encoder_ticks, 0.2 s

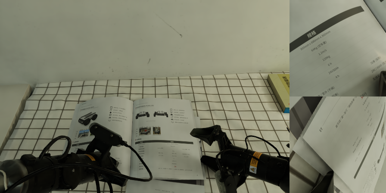R joints 12 111 -22 -41 -60 -85, 305 -103 59, 56 70 -43, 28 33 90, 100. L joints -32 89 -29 -33 2 34, 266 134 45, 42 -27 -86, -53 -84 0, 0. Camera 31 37 578, 67 2 -74, -1 -100 -3
2185,3311,1795,1578,1364,1079,100,1684,3064,1718,1669,2074,2432,0

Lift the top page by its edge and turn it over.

2200,3316,1784,1592,1375,1084,100,1687,3068,1727,1681,2080,2418,0
